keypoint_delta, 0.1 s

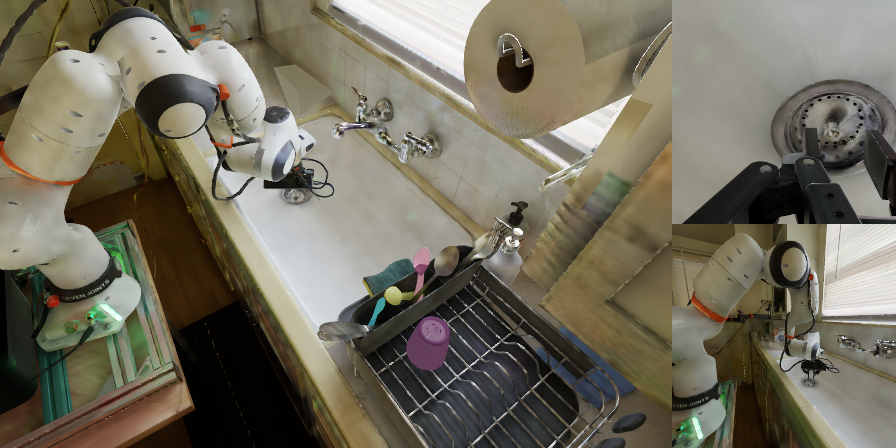R -129 855 899, 5 96 27, -100 4 5, 31. Camera 934, 0 76 65, 100 0 0

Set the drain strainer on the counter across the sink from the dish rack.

R501523527490500514481496503
